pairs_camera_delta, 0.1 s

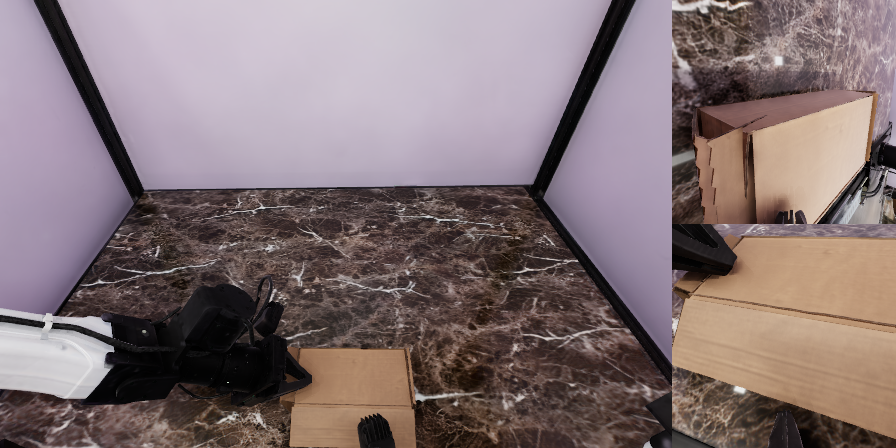R 31 325 474, -31 -17 94, 95 -8 30, 0. L -51 234 525, 74 39 55, 67 -56 -49, 0. Camera 580, -1 -76 -65

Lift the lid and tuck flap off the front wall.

R: position x=+1 y=-5 z=+10 rotation rx=+0.2 ry=+0.3 rz=+0.4 | L: position x=-1 y=+2 z=+1 rotation rx=-0.6 ry=-0.2 rz=+0.7
